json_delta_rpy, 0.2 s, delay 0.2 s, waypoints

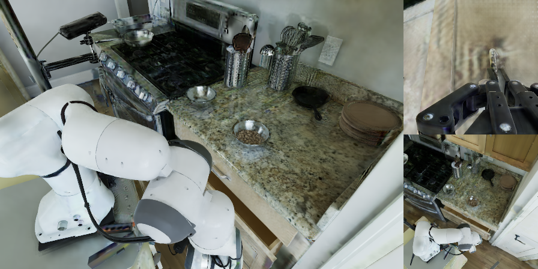R 381 -42 -355, 46 84 -28, 42 7 90, 8. Camera 160 -483 586, 31 66 -68, 91 -42 0

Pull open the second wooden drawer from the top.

{"arm": {"position": {"x": -38.4, "y": -7.4, "z": -1.3}, "rotation": {"roll": -0.9, "pitch": 1.5, "yaw": 0.8}, "grip": 0.30}}
